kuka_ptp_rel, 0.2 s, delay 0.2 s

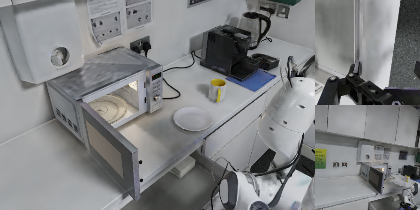R joints 7 4 44 -158 -93 154 48, 271 286 -83, 51 -3 -86, -86 0 -51, 87. Camera -11 796 879, 56 -58 -58, -72 -69 0

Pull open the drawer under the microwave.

PTP_REL {A1 0.04, A2 0.24, A3 -0.17, A4 0.13, A5 -0.37, A6 -0.12, A7 0.22}
GRIP(87.1)
